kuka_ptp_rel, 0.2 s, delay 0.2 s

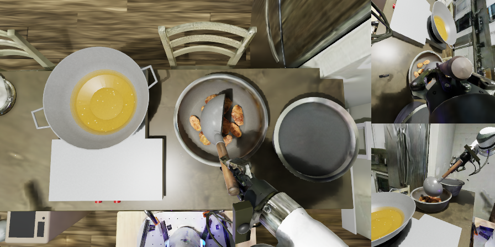R joints 1 -44 -32 -140 24 115 39, 399 -123 360, 52 51 -69, 76 10 64, 31. Camera 454 -13 1011, 10 1 -99, -1 -100 -1

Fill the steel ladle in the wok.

PTP_REL {A1 -0.09, A2 0.29, A3 0.12, A4 0.34, A5 0.15, A6 -0.45, A7 0.03}
GRIP(0.2)
